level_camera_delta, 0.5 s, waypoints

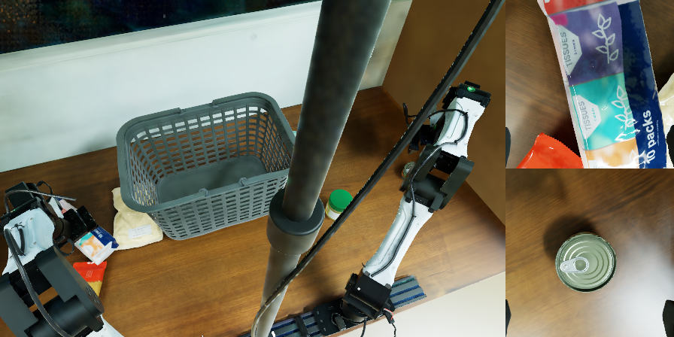R 536 749 622, 9 98 17, 98 -6 -19, 104. L -472 788 358, -14 95 30, 73 -11 68, 104. Camera 886, 0 80 60, 100 0 0

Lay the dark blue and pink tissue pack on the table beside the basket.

R500500500500500500501 L484492543483477497492
